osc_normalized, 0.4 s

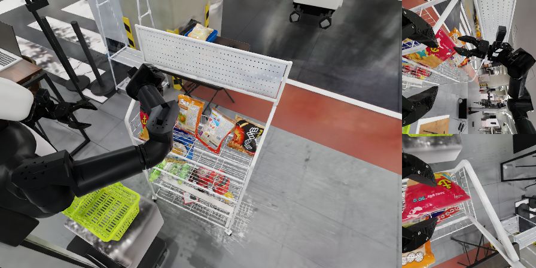R 562 -63 243, 25 36 -90, 96 -24 17, 68. L 353 97 284, 40 -90 -18, -91 -38 -14, 82. Camera -28 -662 1043, 54 29 -79, 47 -88 0

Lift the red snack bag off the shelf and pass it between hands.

[-0.060, 0.004, -0.007, -0.172, 0.076, 0.354, -0.98, 0.000, 0.000, 0.000, 0.000, 0.000, 0.000, -0.69]
